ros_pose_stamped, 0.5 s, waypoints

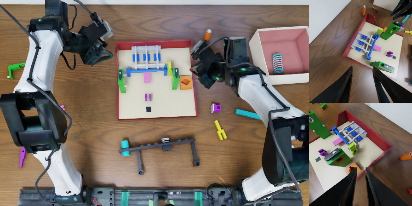R 418 -114 110, 45 54 -72, 77 -64 0, 20. L 456 179 161, 25 -62 -74, -89 -46 9, 43. Camera 24 27 900, 32 0 -95, 0 -100 0
right_pose: {position: {x: 0.4179, y: -0.1137, z: 0.1097}, orientation: {x: -0.838, y: -0.395, z: -0.342, w: 0.158}}
right_gripper: {position: 0.0199}
left_pose: {position: {x: 0.4562, y: 0.1785, z: 0.1607}, orientation: {x: 0.804, y: -0.473, z: 0.284, w: 0.220}}
left_gripper: {position: 0.0431}

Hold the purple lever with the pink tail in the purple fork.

right_pose: {position: {x: 0.4179, y: -0.1139, z: 0.1098}, orientation: {x: -0.837, y: -0.396, z: -0.342, w: 0.158}}
left_pose: {position: {x: 0.3594, y: 0.3648, z: 0.1219}, orientation: {x: 0.951, y: -0.265, z: 0.139, w: 0.079}}
left_gripper: {position: 0.0438}
